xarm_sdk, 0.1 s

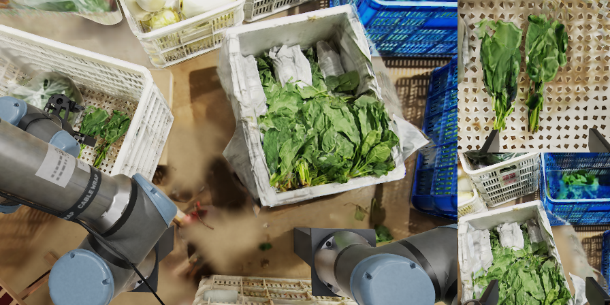R 378 -337 771, 47 -1 -88, -1 -100 1, 88. L 333 510 190, 0 -1 -100, -27 -96 1, 87. Camera 155 9 1092, 16 1 -99, 2 -100 -1
right.set_servo_cartesian([378.5, -336.7, 770.5, 179.7, -28.3, -0.5])
right.set_gripper_position(850)
left.set_servo_cartesian([333.0, 510.0, 190.0, 179.7, -0.2, -15.9])
left.set_gripper_position(848)

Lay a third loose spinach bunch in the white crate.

left.set_servo_cartesian([333.0, 509.0, 284.5, 179.7, -0.2, -15.9])
left.set_gripper_position(847)
